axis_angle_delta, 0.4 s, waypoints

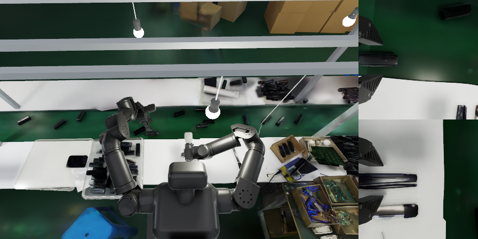R 355 -49 53, 25 1 -97, 0 -100 -1, 54. L 563 219 119, 2 -28 -96, -100 -9 0, 53. Camera -140 30 1341, 52 -1 -85, -2 -100 0

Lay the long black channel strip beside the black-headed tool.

right position: 0.0 0.0 2.5; rotation: -0.58 -0.53 0.61 0.1; gripper: 5.4
left position: 0.0 0.0 0.0; gripper: 5.4
